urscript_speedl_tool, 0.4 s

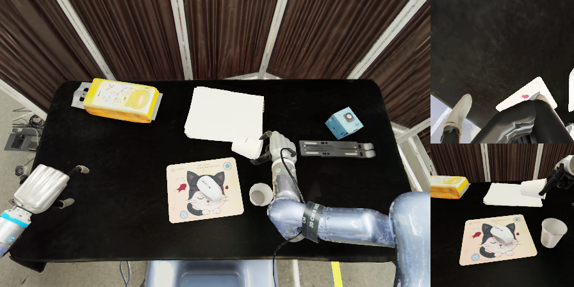R 128 706 260, -69 68 25, 39 6 92, 68, tips -20 83 130, -34 137 142, -31 77 86, -48 80 77, -59 83 58. L -395 658 135, 35 93 12, 43 -27 86, 81, tips 11 81 130, 26 152 141, 27 84 83, 38 88 64, 54 84 56. Camera 854, -1 93 37, 100 1 0

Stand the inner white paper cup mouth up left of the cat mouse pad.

speedl(in_tool([0.039, -0.008, 0.011, 0.30, -0.21, -0.62]), a=5) # right
rq_move(86) # right
set_thumb([0.000, 0.000, 0.000]) # right
set_index([0.000, 0.000, 0.000]) # right
set_middle([0.000, 0.000, 0.000]) # right
set_ring([0.000, 0.000, 0.000]) # right
set_little([0.000, 0.000, 0.000]) # right
speedl(in_tool([0.000, 0.000, 0.000, 0.00, 0.00, 0.00]), a=5) # left
rq_move(35) # left
set_thumb([0.000, 0.000, 0.000]) # left
set_index([0.000, 0.000, 0.000]) # left
set_middle([0.000, 0.000, 0.000]) # left
set_ring([0.000, 0.000, 0.000]) # left
set_little([0.000, 0.000, 0.000]) # left
